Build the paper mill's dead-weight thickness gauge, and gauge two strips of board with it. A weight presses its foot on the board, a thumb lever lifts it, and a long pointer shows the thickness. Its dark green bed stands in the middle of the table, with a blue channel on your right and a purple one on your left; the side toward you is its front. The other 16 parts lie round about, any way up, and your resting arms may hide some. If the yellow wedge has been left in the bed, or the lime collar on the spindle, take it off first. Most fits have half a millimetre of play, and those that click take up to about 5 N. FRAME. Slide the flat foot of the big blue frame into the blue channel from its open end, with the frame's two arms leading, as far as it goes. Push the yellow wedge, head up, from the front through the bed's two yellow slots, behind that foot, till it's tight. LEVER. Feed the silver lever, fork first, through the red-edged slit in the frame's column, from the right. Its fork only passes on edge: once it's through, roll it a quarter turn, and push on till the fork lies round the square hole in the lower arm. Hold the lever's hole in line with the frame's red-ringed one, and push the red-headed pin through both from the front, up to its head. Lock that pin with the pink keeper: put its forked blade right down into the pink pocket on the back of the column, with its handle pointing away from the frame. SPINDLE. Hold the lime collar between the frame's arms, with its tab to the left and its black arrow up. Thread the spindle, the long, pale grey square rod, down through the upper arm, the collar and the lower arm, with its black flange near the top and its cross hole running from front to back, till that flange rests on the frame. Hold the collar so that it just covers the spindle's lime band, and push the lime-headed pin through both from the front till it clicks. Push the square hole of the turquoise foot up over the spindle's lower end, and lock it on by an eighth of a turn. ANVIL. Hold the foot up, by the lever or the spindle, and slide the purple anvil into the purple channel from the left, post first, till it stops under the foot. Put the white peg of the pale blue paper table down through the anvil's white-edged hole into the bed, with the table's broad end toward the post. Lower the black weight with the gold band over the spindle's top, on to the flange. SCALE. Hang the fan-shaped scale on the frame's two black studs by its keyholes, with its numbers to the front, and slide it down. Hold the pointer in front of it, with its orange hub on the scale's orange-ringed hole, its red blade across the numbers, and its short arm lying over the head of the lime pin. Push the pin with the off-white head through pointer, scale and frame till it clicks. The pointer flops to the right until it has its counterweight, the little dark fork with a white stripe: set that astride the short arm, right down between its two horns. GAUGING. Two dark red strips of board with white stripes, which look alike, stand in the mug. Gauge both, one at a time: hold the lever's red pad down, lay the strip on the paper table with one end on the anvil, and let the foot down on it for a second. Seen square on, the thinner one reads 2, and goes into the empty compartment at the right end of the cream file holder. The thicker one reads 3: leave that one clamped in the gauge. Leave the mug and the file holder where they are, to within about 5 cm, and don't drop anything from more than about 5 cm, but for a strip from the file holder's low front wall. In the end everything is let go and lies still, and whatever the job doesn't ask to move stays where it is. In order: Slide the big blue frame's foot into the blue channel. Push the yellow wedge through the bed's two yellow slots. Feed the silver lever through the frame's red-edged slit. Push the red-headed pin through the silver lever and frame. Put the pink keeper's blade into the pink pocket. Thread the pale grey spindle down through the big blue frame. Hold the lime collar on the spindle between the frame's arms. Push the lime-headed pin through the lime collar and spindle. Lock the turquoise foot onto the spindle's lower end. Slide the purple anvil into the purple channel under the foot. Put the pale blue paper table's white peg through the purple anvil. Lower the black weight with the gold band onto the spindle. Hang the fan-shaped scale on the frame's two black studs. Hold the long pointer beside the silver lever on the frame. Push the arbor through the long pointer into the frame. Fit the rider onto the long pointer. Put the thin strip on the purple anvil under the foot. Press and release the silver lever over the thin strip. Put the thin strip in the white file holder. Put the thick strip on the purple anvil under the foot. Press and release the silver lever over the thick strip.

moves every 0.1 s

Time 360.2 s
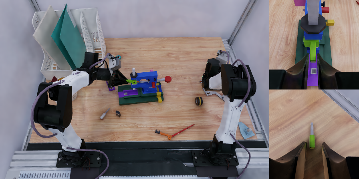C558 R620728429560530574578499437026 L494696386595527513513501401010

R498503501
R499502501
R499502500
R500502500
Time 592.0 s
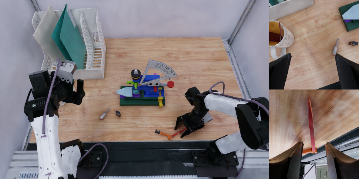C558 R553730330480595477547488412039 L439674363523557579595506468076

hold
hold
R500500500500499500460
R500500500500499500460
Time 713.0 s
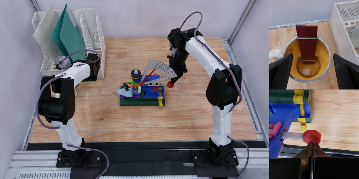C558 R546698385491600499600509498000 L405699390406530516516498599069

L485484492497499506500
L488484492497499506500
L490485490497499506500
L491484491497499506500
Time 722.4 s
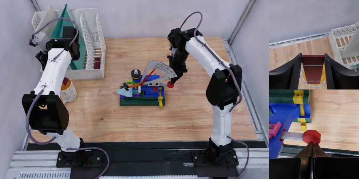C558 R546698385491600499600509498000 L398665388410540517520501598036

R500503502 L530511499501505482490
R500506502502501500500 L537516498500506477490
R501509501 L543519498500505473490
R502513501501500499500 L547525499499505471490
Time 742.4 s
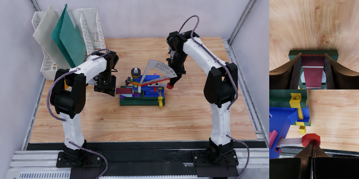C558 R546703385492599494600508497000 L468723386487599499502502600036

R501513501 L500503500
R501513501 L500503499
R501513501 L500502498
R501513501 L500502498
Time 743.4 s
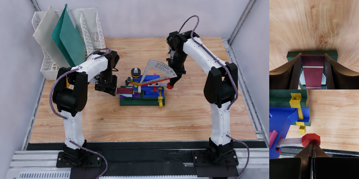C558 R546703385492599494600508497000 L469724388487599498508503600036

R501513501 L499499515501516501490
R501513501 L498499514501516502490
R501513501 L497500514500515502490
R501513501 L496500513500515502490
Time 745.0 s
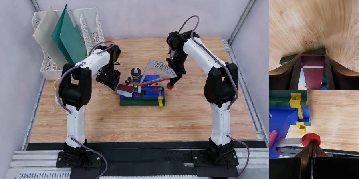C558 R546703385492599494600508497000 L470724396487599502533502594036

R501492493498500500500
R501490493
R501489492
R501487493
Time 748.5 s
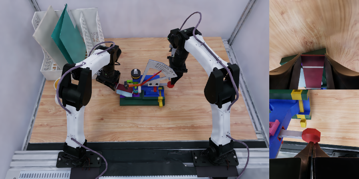C558 R547698383491599493600508497000 L470724396485599503532502595036

L500499487501486499490
L501499485501485498490
L502499485500484498490
L503499484500484498490
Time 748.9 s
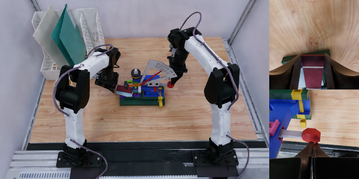C558 R547698383491599493600508497000 L468724392484599502521501598036

L503499484500483497490
L503499484500483497490
L504499488500486497490
L506499489500488497490
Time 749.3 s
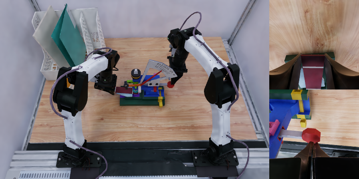C558 R547698383491599493600508497000 L467724389483599501510501600036

L506499489500488497490
L506499489500488497490
L506499488500489497490
L507499488499490497490
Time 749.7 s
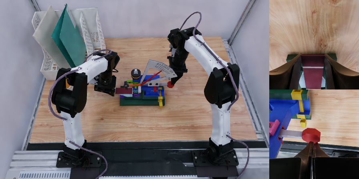C558 R547698383491599493600508497000 L467724387483599500502501600036

L507499488499491497490
L508499491499493497490
L508500492499494496490
L508500493499495496490
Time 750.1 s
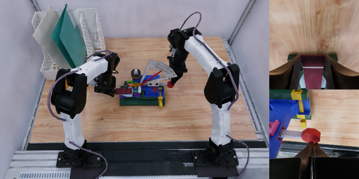C558 R547698383491599493600508497000 L466724386482598500499500600035

L508499493499496496490
L508499494499496496490
L508499495499497496490
L508499496499498496490
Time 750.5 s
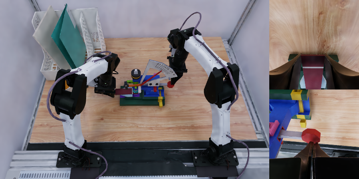C558 R547698383491599493600508497000 L466724385482598499496500600035

L508499497499499496490
L508499498499499496490
L508499498499500496490
L507499499499501496490
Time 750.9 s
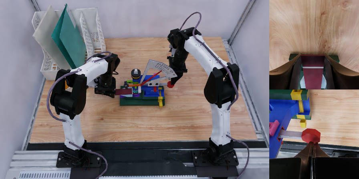C558 R547698383491599493600508497000 L466724384482598498494501600035

L506499499500501497490
L506499499500501497490
L506499499499501497490
L505499499499501497490
L505499499
L505499499
L504499499
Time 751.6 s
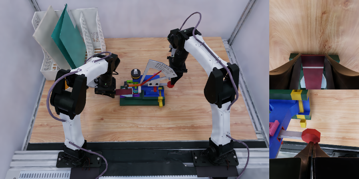C558 R547698383491599493600508497000 L467724384483598498494501600035

L504499499
L504499499
L503499500
L502499500
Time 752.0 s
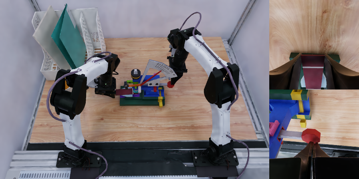C558 R547698383491599493600508497000 L467724384484599498494501600035

L502499500
L502499500
hold
hold
L500499502500503501490
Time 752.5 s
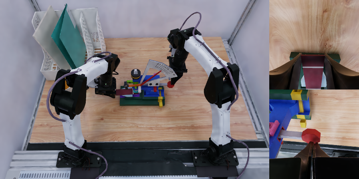C558 R547698383491599493600508497000 L467724384484599497494502600035

L499498504500506502490
L499498506501507503490
L500498509501507503490
L500498509501506503522
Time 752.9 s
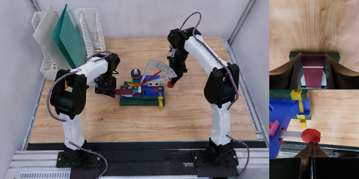C558 R547698383491599493600508497000 L468724384485599499497501600036

L499499508501504503522
L498500506501503503521
L490504504501501507500
L481506503500499510500
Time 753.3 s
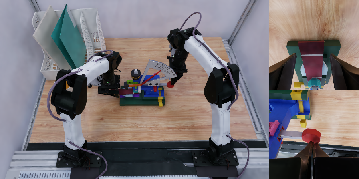C558 R547698383491599493600508497000 L474722385493600500501500600057

L478507504500499512500
L477506503500499512500
L479506503500499512500
L481506502500499511500
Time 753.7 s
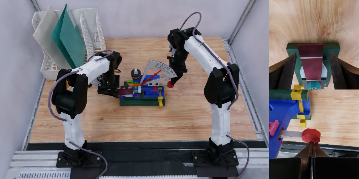C558 R547698383491599493600508497000 L473723386490599499501501600057

L484504501500499509500
L487501502501499506500
L491499502501499504500
L495499502
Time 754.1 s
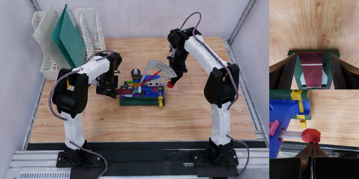C558 R547698383491599493600508497000 L469724386484599499501501600057

L497499502
hold
hold
hold
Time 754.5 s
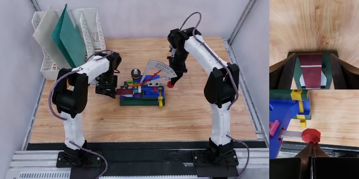C558 R547698383491599493600508497000 L468724386483598499501501600057

L502500500
L502500500
R507495500499499499500 L495495498499501500500
R513490500 L489491496498501501500
R525488504500498499500 L482483493
R536489505500497499500 L477475490497502501500
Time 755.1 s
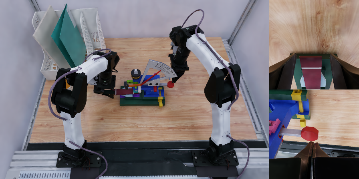C558 R549695385491599494600509497000 L465723385482598497500503600057

R546491505503497499500 L475466487
R549490504507497499500 L474457485
R540490501508496499500 L479459486
R535486496511496499500 L480460483
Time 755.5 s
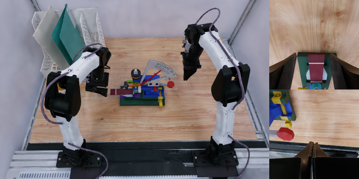C558 R563694387491600496599509495000 L458713383482598496499504600057

R529484497513496499500 L482464482
R525487495512497499500 L483467481
R519490498510497499500 L486473484
R515494498508498499500 L488475486500502500500
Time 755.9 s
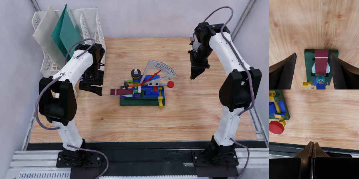C558 R570691386491599505600510497000 L454705379482598496500504600057

R512497498506499499500 L490479488
R510497495504499499500 L491480490501501500500
R509495495504500499500 L493481491
R508494496504500499500 L494482492
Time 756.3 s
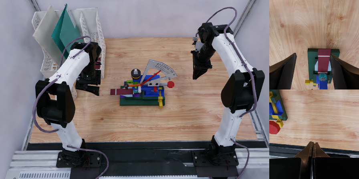C558 R572691386491599507599510497000 L451702377482598495500505600057

R507496496504499499500 L495485493
R505497496503499499500 L495486495503501500500
R504497497503499499500 L495486496504501500500
R503497497503499499500 L495485497504501499500
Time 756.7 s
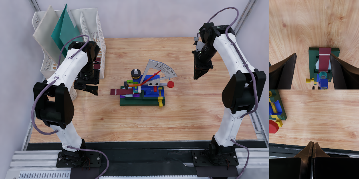C558 R573690386491599507599510497000 L450700376482598496499504600057

R503497497503499499500 L496486498504501499500
R503497497503499499500 L497489498503501500500
R503497498 L499491498503501500500
R502497500 L500493497
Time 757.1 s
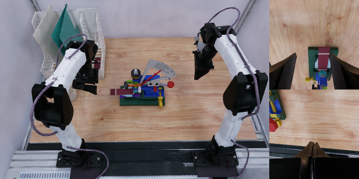C558 R573690385491599509600509498000 L449698376483598497499503600057

L499493498
R500502500 L499493498
R500503500 L500494498
R500502500 L500497498
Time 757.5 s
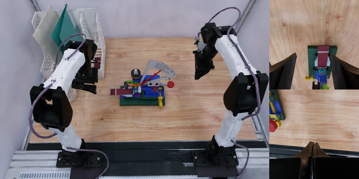C558 R574690385491599510600509498000 L449696376483599500499500600057

hold
L500502499
L500502499
L500502499
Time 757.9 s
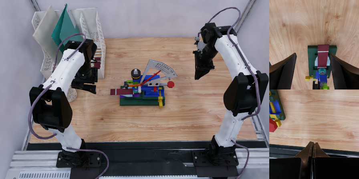C558 R574690385491599510600509498000 L449696376483598500500500600057

L501502499
L501502499
L500502499
L500502499
L500502499
L500502499
L500502499
L500502499
L500502499
L500502499
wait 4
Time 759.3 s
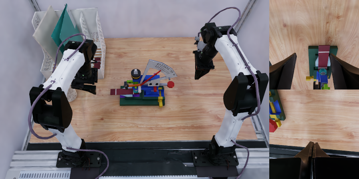C558 R574690385491599510600509498000 L449696376482598499500501600057

hold
hold
hold
hold
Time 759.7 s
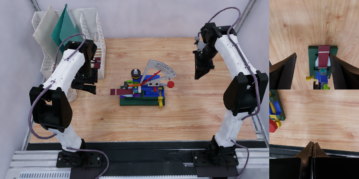C558 R574690385491599510600509498000 L449696376482598499500501600057

done
